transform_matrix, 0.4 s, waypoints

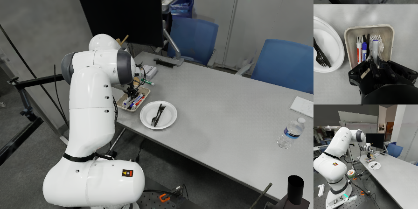R 583 378 46, 0 0 -100, 1 100 0, 18. Camera -69 -267 866, 58 40 -71, 50 -86 -8
matrix: -1.000 0.009 -0.002 0.583 0.009 1.000 0.003 0.378 0.002 0.003 -1.000 0.046; gripper: 0.018

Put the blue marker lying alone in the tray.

matrix: -1.000 0.009 -0.001 0.583 0.009 1.000 0.003 0.378 0.001 0.003 -1.000 0.046; gripper: 0.030
